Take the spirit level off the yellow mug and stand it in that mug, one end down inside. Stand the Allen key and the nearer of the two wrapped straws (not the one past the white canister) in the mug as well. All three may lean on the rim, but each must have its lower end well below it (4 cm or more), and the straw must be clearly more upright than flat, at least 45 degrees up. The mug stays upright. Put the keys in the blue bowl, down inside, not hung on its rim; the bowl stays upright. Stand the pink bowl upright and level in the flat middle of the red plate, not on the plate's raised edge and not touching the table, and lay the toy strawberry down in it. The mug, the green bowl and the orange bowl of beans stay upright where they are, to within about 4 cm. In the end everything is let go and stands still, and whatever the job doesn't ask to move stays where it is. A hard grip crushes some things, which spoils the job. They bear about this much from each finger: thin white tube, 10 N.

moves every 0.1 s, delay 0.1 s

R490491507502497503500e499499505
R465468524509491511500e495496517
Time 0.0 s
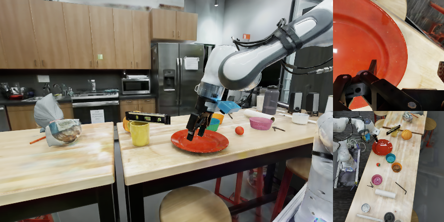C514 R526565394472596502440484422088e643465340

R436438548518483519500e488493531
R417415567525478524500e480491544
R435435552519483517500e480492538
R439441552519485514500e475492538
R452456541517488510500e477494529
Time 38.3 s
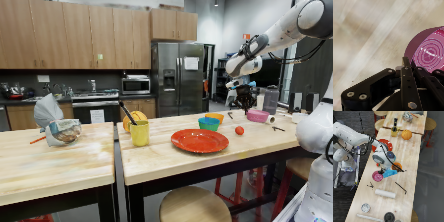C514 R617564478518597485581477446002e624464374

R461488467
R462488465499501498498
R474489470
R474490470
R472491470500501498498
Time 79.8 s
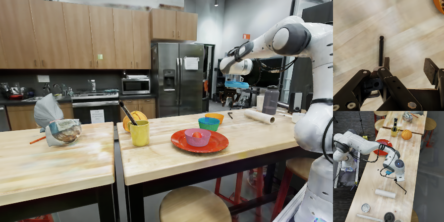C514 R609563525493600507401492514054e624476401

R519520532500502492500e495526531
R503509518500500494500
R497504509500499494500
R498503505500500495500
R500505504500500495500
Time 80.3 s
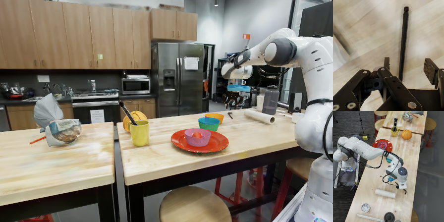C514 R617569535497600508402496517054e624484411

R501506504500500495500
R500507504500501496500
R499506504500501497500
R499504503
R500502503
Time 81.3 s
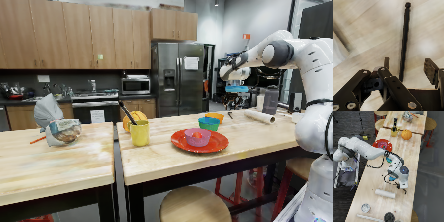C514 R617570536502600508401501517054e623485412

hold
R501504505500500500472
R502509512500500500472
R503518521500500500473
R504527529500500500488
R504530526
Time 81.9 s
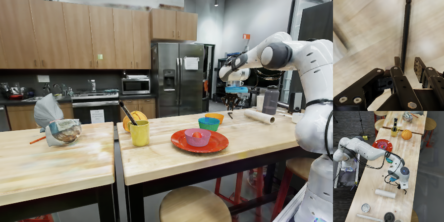C514 R617572538502600508402501517026e623487414

R503529521
R502520514
R502511509
R502504506
R502503504
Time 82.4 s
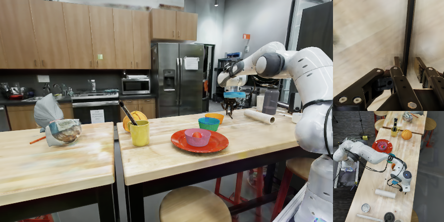C514 R617581543503600507402501518026e622495420

R502503504
R502503504
R502503504
R502503504
R502503504
R502503503
R501503502500499501474
R501503501500499501474
R500503500500499501474
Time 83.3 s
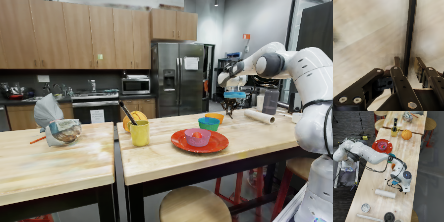C514 R618581544503600508402501518019e623495421

R500503499499499501490
R499503499499499501492
R499503499499499501492
R499503498499499501492
R499503498
R499503498
R499503498
R499503498
R499500498
R499496498
R497485497500498501492
R495473496501497502492
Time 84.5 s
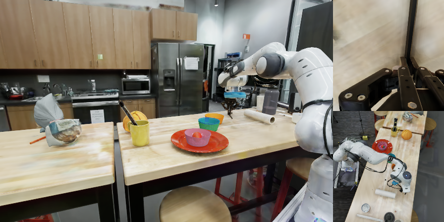C514 R618581545502600508402501518009e623495420

R490457493504495503492
R486442488506493505492
R483434483508491506492
R481432478509490507492
R483444476507491507492
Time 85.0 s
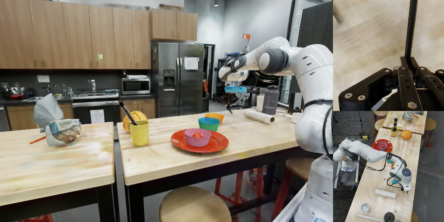C514 R616568547499599515401497510009e624491417

R486458475505493506492
R490474479503496505492
R492486483502498504492
R494492486501499503492
R494493487500499503492
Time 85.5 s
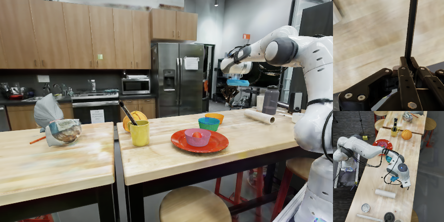C514 R613557543495598521400494503009e624483410

R494491487500499503492
R494490488500499503492
R495490489
R497493491
R499497494
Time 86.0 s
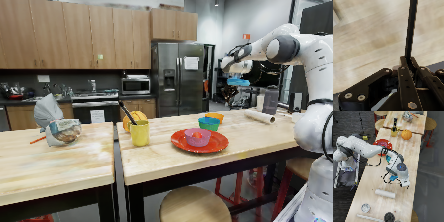C514 R612555541492598521400492502009e624482408

R500501497
R500503500
R500503502
R500501503
R500500504
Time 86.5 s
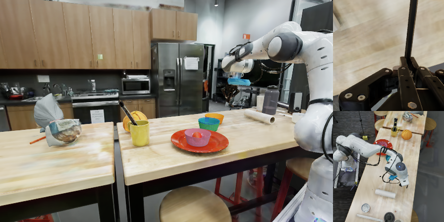C514 R612555539492598520400491502009e625480407

R500500503
R500500503
R500500503
R500500503
R500500503
R500500503
R500500503
R500500503
R500501503
R500501502
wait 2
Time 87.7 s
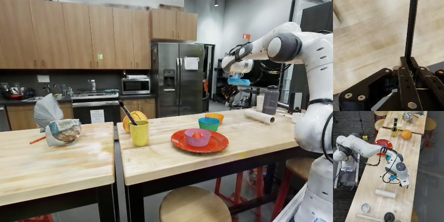C514 R612555540492597521400491502009e625481407

hold
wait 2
R497500497e499499498
R489501495499497502492e498498498
R476501492499494503492e495497497
R461502487498489505492e491496495
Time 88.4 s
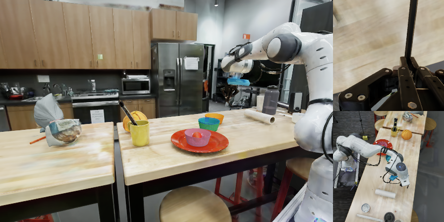C514 R610555541490597521400490500009e624481407

R446503481498485506492e487495493
R432503475498481508492e483494491
R422503468498478509492e480492488
R415502461499475510492e479491485
R410499453499473512492e478489482
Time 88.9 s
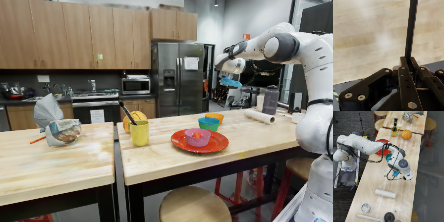C514 R585555535474595515405477477009e620481407

R406496445500471513492e478487478
R404492437501469515492e478485474
R403488431503468517492e479483471
R404484425504468519492e481483469
R406481420505469520492e482483468
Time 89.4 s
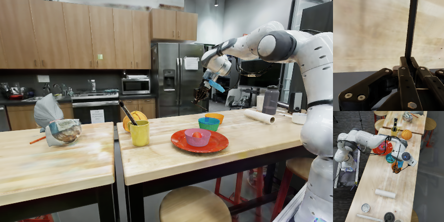C514 R543553517449586499430458441009e610479403

R409478416506470522492e484483467
R413475413507471523492e486483466
R419473412508472524492e489483466
R426471411509474525492e491484466
R433469412509477526492e494484466
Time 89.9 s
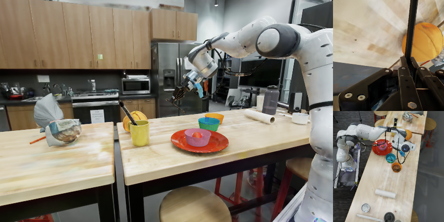C514 R502543487427566480478449417009e602476395

R441467414509480526492e496484467
R448467417509482525492e499485468
R456466421509485525492e501486469
R464467426508487524492e503486471
R471469432507490522492e505487473
